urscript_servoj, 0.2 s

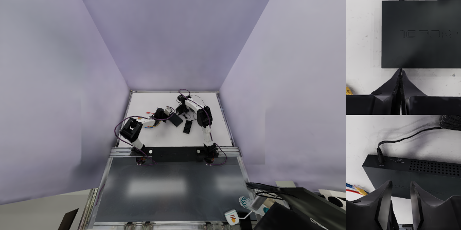R joints 27 128 107 -60 -6 78, 386 -41 55, 9 17 -98, -75 -63 -18, 24. L joints -32 95 45 11 12 9, 336 67 50, 54 -57 -62, -73 -69 -1, 0. Camera -171 11 954, 52 0 -86, -1 -100 -1
servoj([0.4772, 2.2336, 1.8634, -1.0432, -0.1055, 1.3592]) # right
rq_move(188) # right
servoj([-0.5500, 1.6651, 0.7776, 0.2007, 0.2051, 0.1638]) # left
rq_move(255) # left

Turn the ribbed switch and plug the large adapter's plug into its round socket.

servoj([0.3954, 2.0968, 1.6896, -1.0192, -0.0021, 1.4835]) # right
rq_move(187) # right
servoj([-0.6475, 1.5976, 0.8448, 0.0250, 0.0954, 0.0623]) # left
rq_move(140) # left
